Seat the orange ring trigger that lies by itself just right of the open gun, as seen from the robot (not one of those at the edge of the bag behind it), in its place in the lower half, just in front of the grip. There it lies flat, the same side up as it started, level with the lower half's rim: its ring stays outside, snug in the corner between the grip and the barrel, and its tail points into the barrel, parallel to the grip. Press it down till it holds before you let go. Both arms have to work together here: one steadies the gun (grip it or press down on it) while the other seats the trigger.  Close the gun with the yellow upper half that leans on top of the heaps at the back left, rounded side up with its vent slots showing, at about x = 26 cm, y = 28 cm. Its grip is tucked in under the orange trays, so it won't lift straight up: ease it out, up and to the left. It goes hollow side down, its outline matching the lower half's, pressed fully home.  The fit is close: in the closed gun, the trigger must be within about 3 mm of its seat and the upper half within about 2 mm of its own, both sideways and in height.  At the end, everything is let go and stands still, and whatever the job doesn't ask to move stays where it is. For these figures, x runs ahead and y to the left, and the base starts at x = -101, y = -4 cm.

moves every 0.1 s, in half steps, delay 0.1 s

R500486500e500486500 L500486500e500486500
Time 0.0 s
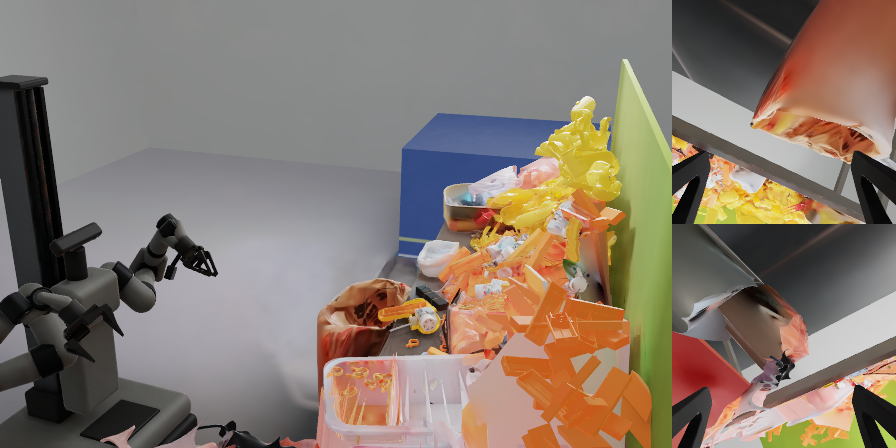C520 R363725657573561470561461569090e265753657 L410727772571563469503541591089e340754842

R501470502e500472500 L500472500e500472500
R501462502e503464501 L501468497e502464499
R504470505e503464503 L500474494e500464494
R504470505e503464507 L501474493e498466490
R502478506e497472514 L500482496e491476489
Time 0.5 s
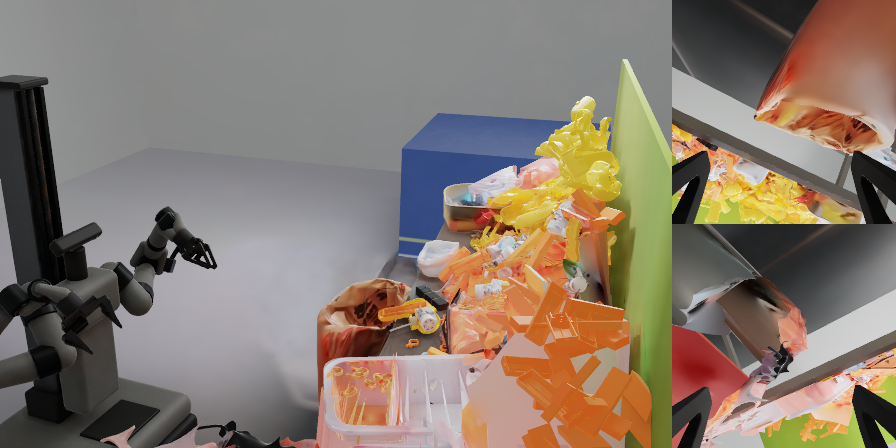C520 R363718656573561470561461568090e265748655 L410720772572562469504541591089e341749843

R502482504e496478517 L501488497e489482489
R502476504e496474517 L502482499e489478489
R502480504e496476517 L502484499e489480489
R502484504e497482514 L502486499e491486489
R501492502e497492514 L502496499e491496489
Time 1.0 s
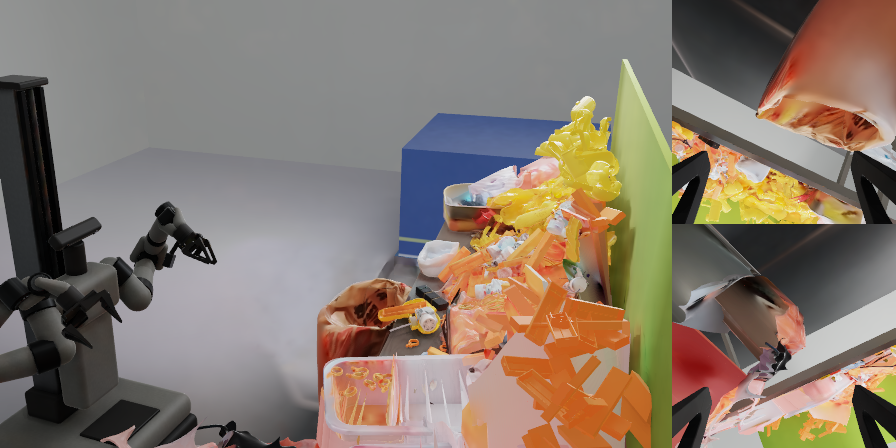C520 R363715657573562470561461569090e265744655 L410717772571563469503541591089e341745843

R501496502e497496514 Le491500489
R501496502e497496514 Le491500489
R501494502e497496514 Le491500489
R501496502e499496513 Le493500488
R501496502e499496513 Le493500488
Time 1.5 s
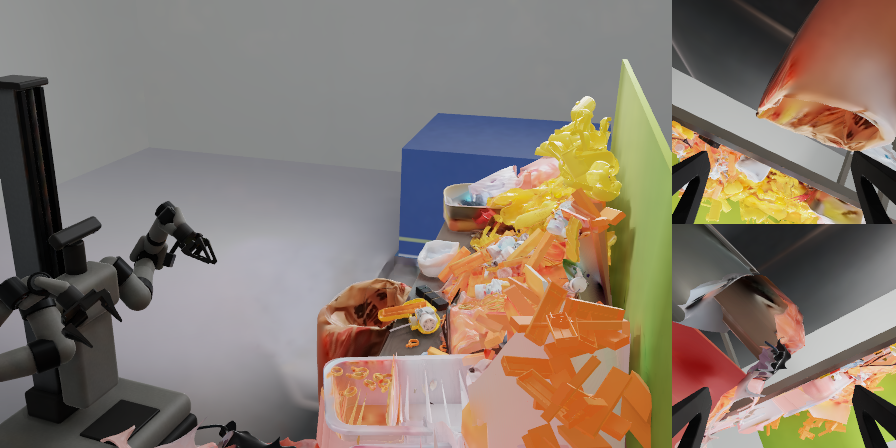C520 R363715657573561470561461569090e265744655 L410717772571563469503541591089e341745843

Re499496513 Le493500488
Re499496513 Le493500488
R501484502e500484500 L500484500e500484500
R500470500e500470500 L500470500e500470500
R500460500e497458503 L499462498e497458499
R498452501e495452504 L498454501e496450500
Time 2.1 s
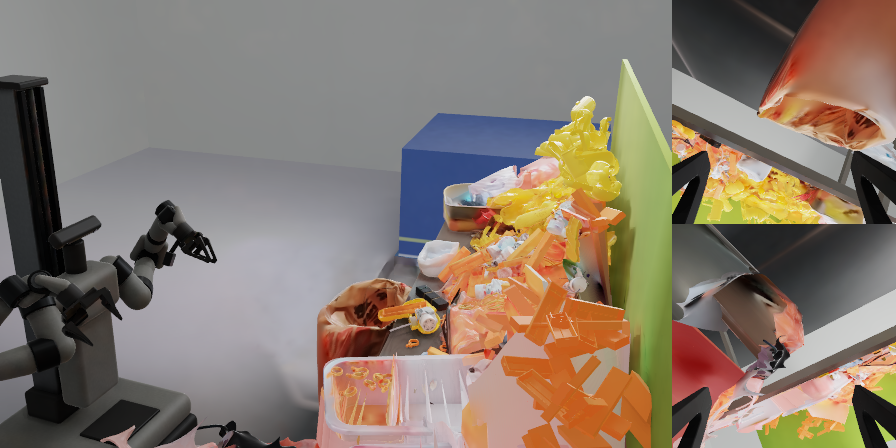C520 R363712657573561470561461569090e265741655 L410714772571563469504541591089e341742843

R498450501e497452503 L498450501e497450499
R500454500e498454501 L500454500e500454500
R500456500e497454503 L499458498e496454500
R498454501e495450504 L500454500e494450500
R498452501e497452503 L498452501e496450500
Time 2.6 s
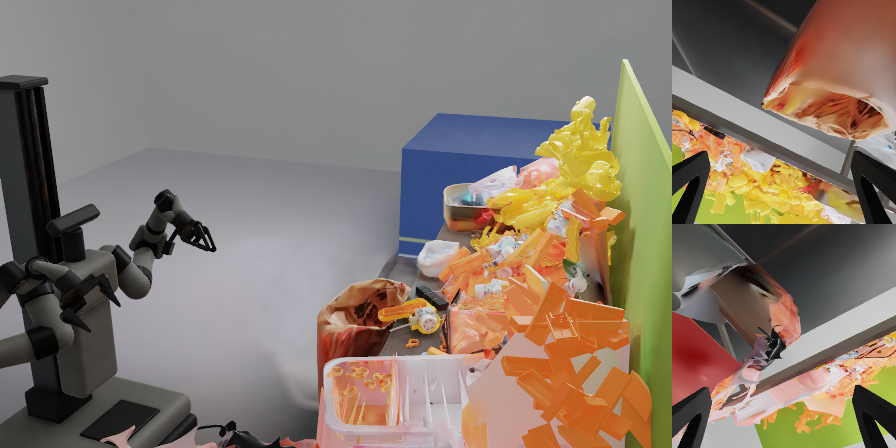C520 R363702657573561470561461569090e265732655 L410705772571563469504541591089e342733843

R500454500e498454501 L500454500e498454501
R500454500e500454500 L500456500e500456500
R500456500e499454503 L500458500e497454499
R500454500e497452503 L498454501e496450500
R500452500e499452503 L499452503e497452499
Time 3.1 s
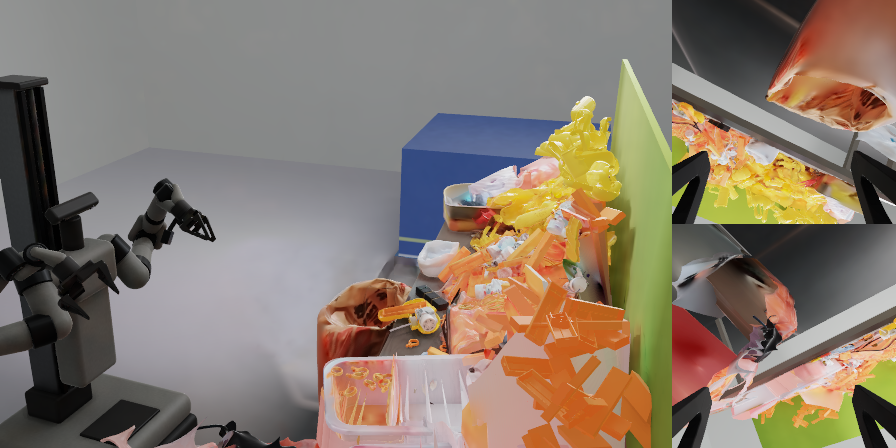C520 R363694657573561470561461569090e265723655 L410696772571563469504541591089e341724843

R499454498e498454501 L500454500e500454500
R499456498e497454503 L499458498e497454499
R498454501e495450504 L500454500e496450500
R500452500e497452503 L500452500e497450499
R500454500e498454501 L500454500e498454501
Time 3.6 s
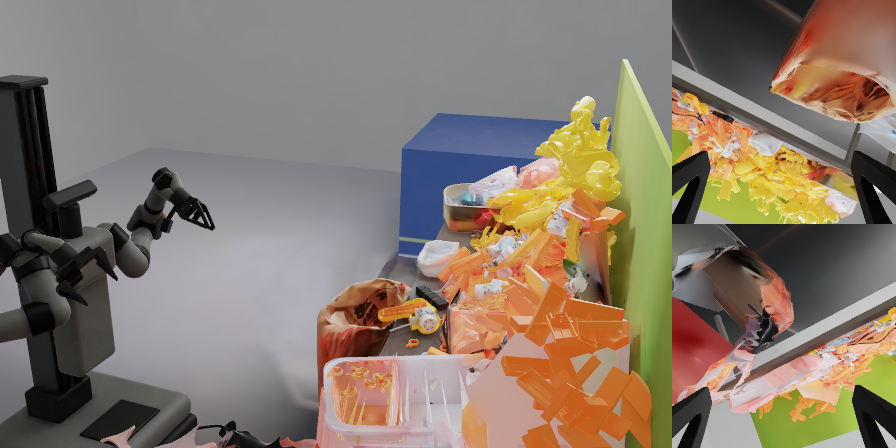C520 R363685657573561470561461569090e265714655 L410687772571563469504541591089e341715843

R500456500e497454503 L499458498e496454500
R498454501e495450504 L498454501e494450500
R498452501e497452503 L499452503e496452500
R499452498e498454501 L500454500e498454501
R500456500e497454503 L499458498e496454500
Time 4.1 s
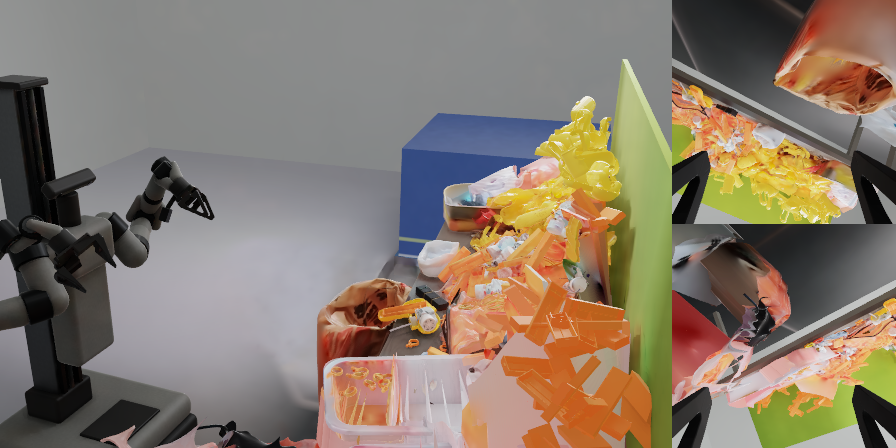C520 R363677657573561470561461569090e265706655 L410679772571563469504541591089e341707843

R500454500e495450504 L498454501e494450500
R500452500e497452503 L499452503e496450500
R499452498e498454501 L500454500e498454501
R500456500e500456500 L500456500e500454500
R500458500e497456503 L499458498e497454499
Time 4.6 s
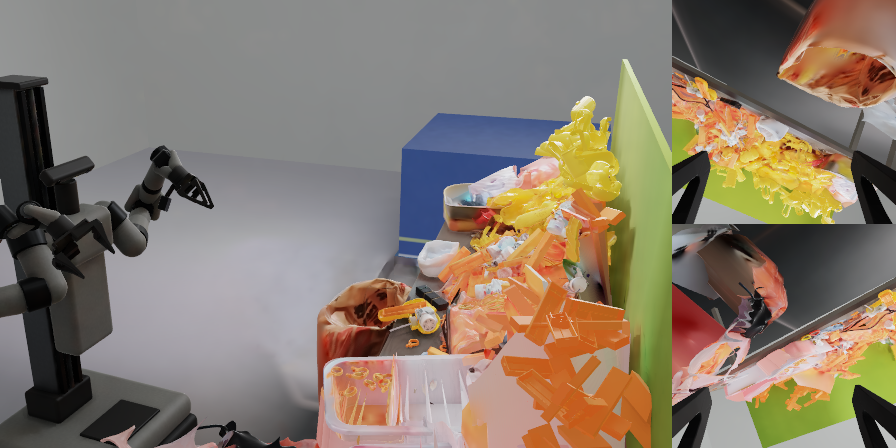C520 R363668657573561470561461569090e265697655 L410670772571563469504541591089e341698843

R498454501e495452504 L498454501e496450500
R498452501e499452503 L499452503e497452499
R499454498e498454501 L500454500e500454500
R500456500e497454503 L499458498e496454500
R500454500e495450504 L500454500e496450500
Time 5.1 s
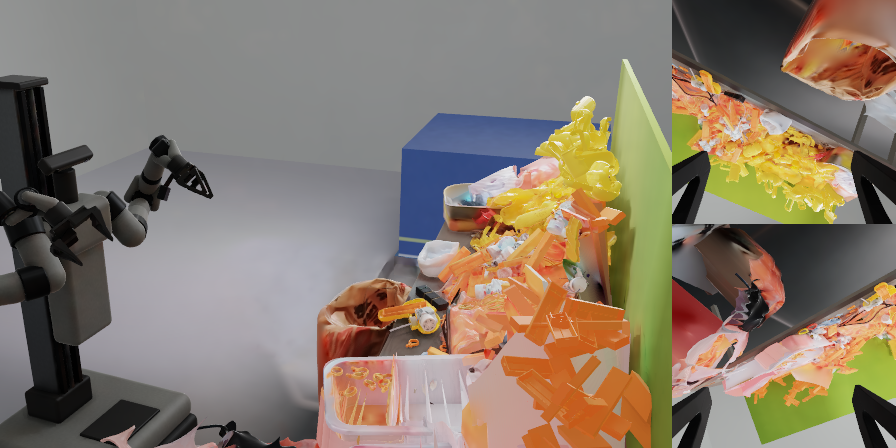C520 R363659657573561470561461569090e265689655 L410661772571563469504541591089e341690843

R500452500e497452503 L498452501e497450499
R499454498e498454501 L500454500e498454501
R500456500e497454503 L500456500e496454500
R498454501e495452504 L498452501e496450500
R498452501e497452503 L498452501e497450499
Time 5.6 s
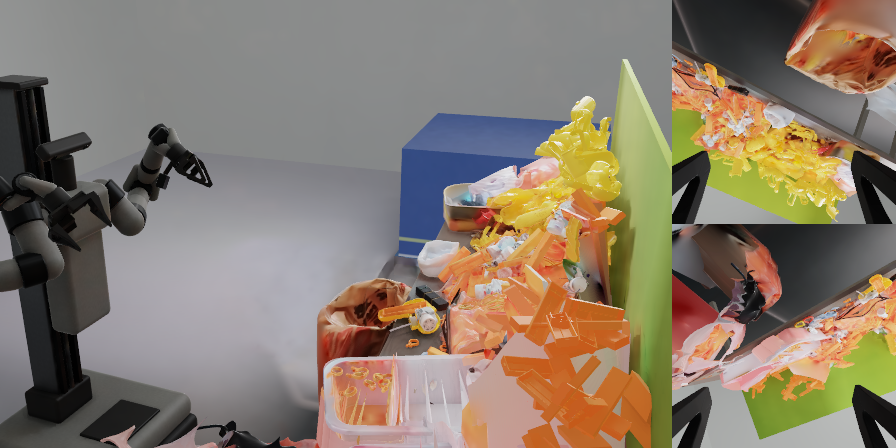C520 R363650657573561470561461569090e265679655 L410653772571563469504541591089e341681843

R498456501e495454504 L500456500e496452500
R501452502e495450504 L500454500e494448500
R500452500e497450503 L498450501e496450500
R499456498e499456503 L498456501e497456499
R500474500e497472503 L498474501e496470500
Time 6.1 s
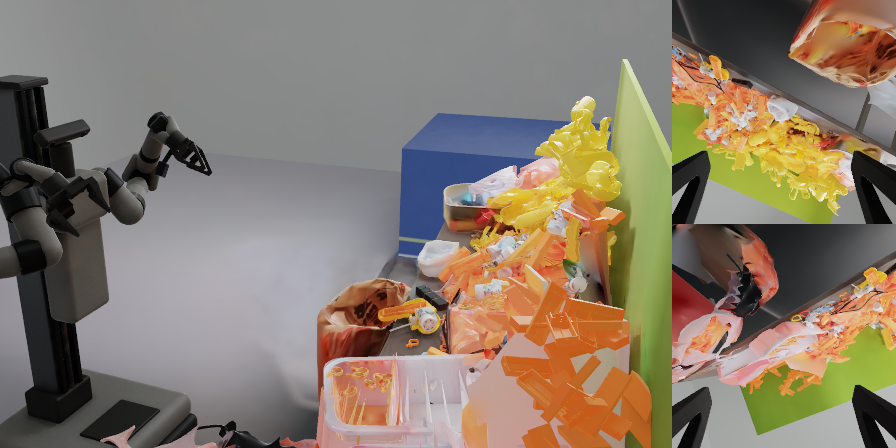C520 R363642657573561470561461569090e265672655 L410644772571563469504541591089e341673843

R498484501e495482504 L498484501e496480500
R498492501e497492503 L499492503e496490500
R498496501e497496503 L501496502e496494500
Re497496503 L500496500e496494500
L498496501
L498496501
L501496502
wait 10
B505500499
B510500499
B515501500
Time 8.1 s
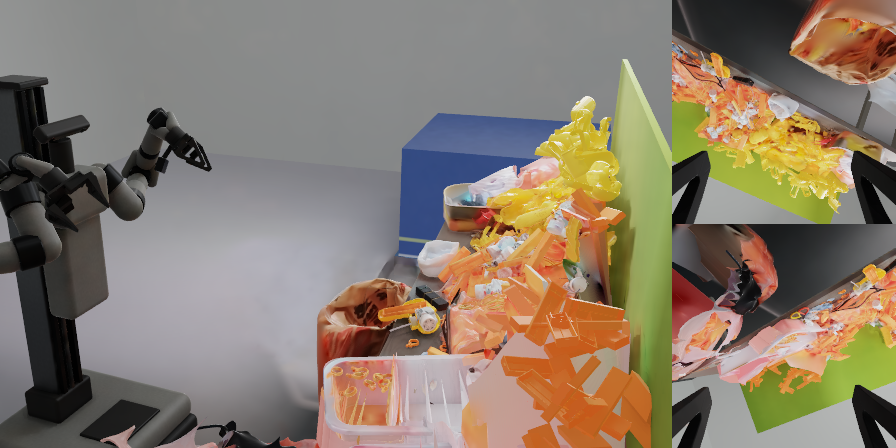C520 R363640657573561470561461569090e266669655 L411642772571563469503541591089e342670842

B518501500
B519502500
B519502500
B519502500
B519502500
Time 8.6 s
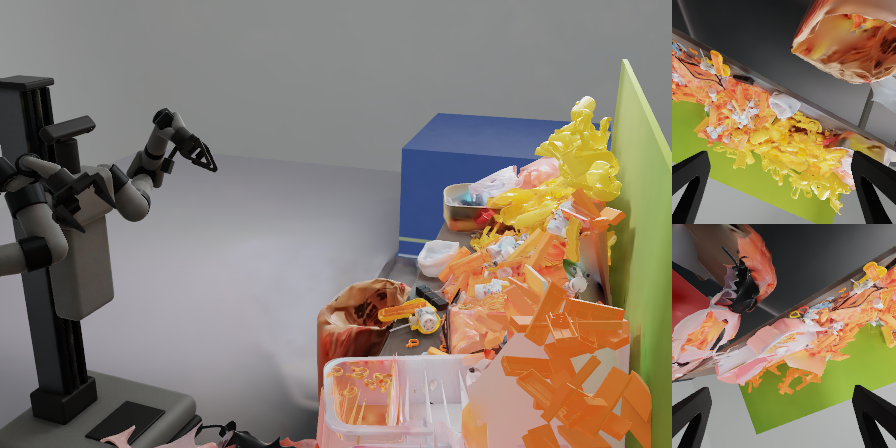C520 R369640655573561470561461569090e271669653 L416642770571563469503541591089e347670840

B519502500
B519503500
B519503500
B519503500
B519503500
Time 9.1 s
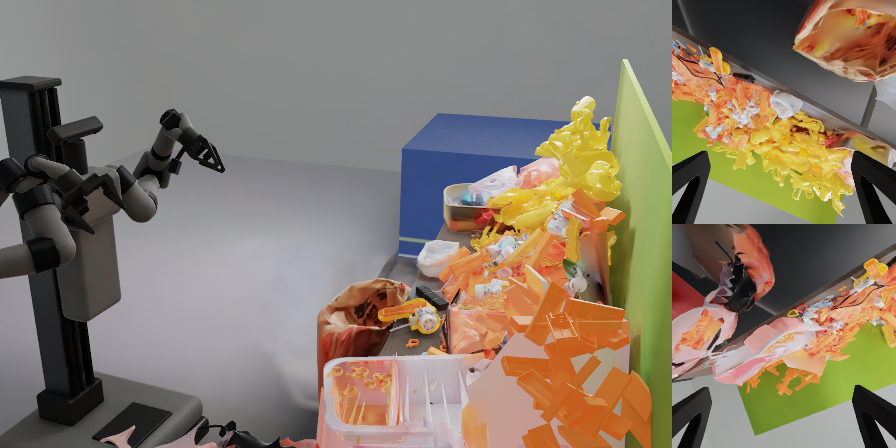C520 R375640653573561470561461569090e277669651 L422642768571563469503541591089e353670839

B519503500
B519503500
B520503500
B520503500
B520502500
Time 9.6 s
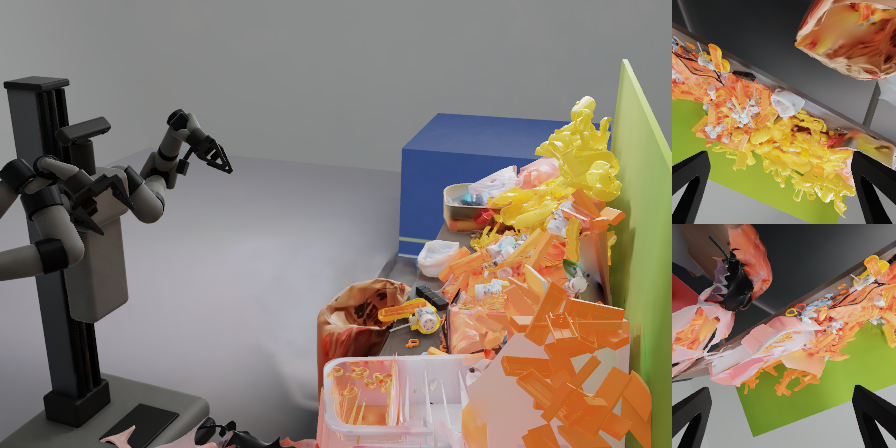C520 R381640651573561470561461569090e283669649 L428642766571563469503541591089e359670837

B519502500
B519502500
B519503500
B519503500
B519503500
